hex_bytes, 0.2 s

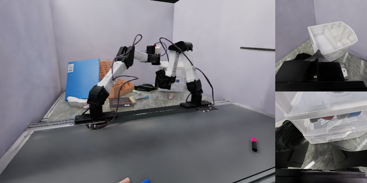R 231 256 1207, 29 19 94, 95 7 -31, 86. L 193 52 1242, 54 4 84, 84 -1 -54, 0. Camera 307, 0 24 97, 100 0 0

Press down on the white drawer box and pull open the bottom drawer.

8048018017F67F68080098098037FE7FE7F77FEFFF
